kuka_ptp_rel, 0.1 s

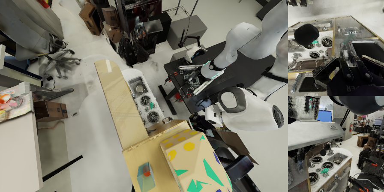R joints 15 12 20 -131 -41 154 72, 489 335 404, 36 -1 -93, 4 100 0, 20. Camera 761 194 986, -9 -26 -96, -93 36 -1

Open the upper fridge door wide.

PTP_REL {A1 0.84, A2 -0.25, A3 0.03, A4 -0.10, A5 0.09, A6 -0.94, A7 2.19}
GRIP(0.0)
